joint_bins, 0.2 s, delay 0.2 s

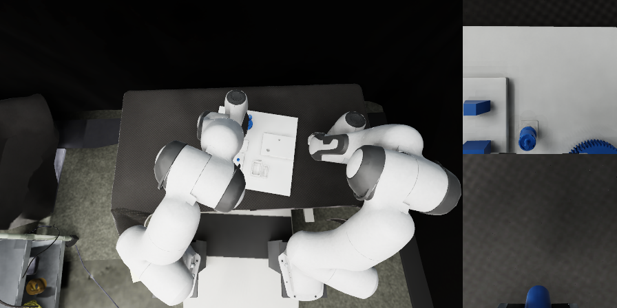R joints -27 23 7 -140 -12 162 46, 455 -395 60, -1 -1 -100, -16 -99 1, 15. L joints -41 36 17 -116 -20 151 -44, 549 11 67, 3 -1 -100, 98 -19 3, 27. Camera 48 29 1173, 32 0 -95, 0 -100 0

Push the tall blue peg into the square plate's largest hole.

142 125 127 123 125 129 144 0 132 122 129 117 128 133 136 88
